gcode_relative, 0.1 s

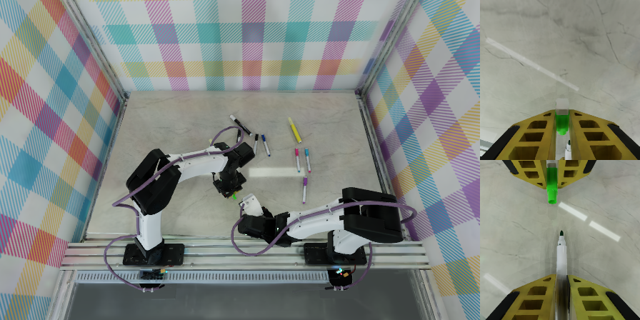R 131 -22 33, 57 34 -75, 54 -84 3, 8. L 214 42 39, -9 -6 -99, 56 -83 0, 10. Camera -169 1 952, 50 1 -87, 0 -100 -1

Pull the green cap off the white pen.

T1 G91 G1 X-0.6 Y-0.3 Z0.0 A-0.1 B0.1 C0.2 S0.0
T2 G91 G1 X0.4 Y0.5 Z0.2 A0.2 B-0.1 C0.0 S0.0
